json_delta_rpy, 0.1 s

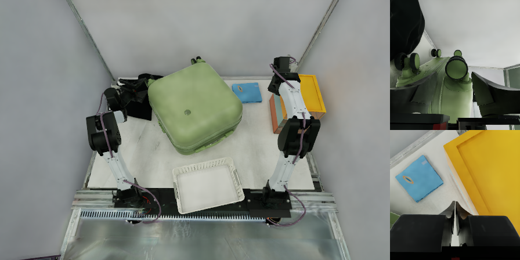R 502 -380 188, 57 -38 -73, -53 -85 4, 0. L 554 310 180, 90 -43 -6, 6 -1 100, 78. Camera -161 2 956, 49 3 -87, 1 -100 -3

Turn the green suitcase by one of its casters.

{"right": {"position": {"x": -10.0, "y": 5.0, "z": 1.6}, "rotation": {"roll": -0.3, "pitch": -0.9, "yaw": 2.1}}, "left": {"position": {"x": 3.6, "y": -2.3, "z": 0.1}, "grip": 0.94}}
